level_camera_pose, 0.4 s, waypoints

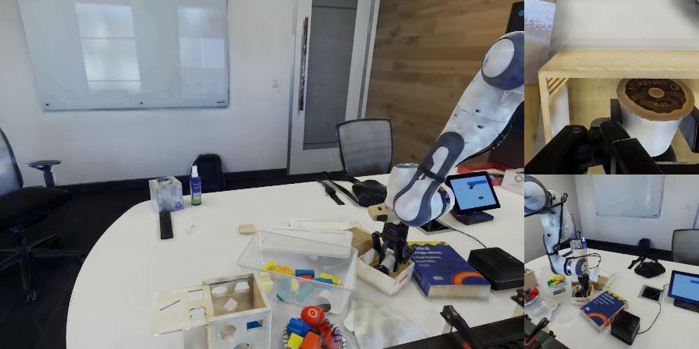R 430 627 854, 0 100 0, 65 0 -76, 46. Camera 667, 1 35 94, 100 -2 0
R608657463500600500565500424046

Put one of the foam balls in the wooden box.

R608657463500600500565500424056
